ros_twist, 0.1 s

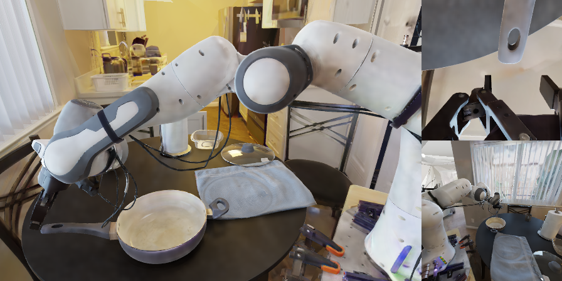R 783 414 132, 34 38 -86, -77 64 -1, 59. Camera 109 572 568, 54 -75 -39, -82 -58 -2

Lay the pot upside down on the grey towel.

twist: {linear: {x: 0.005, y: -0.008, z: -0.069}, angular: {x: 0.01, y: -0.03, z: -0.07}}
gripper: {position: 0.059}
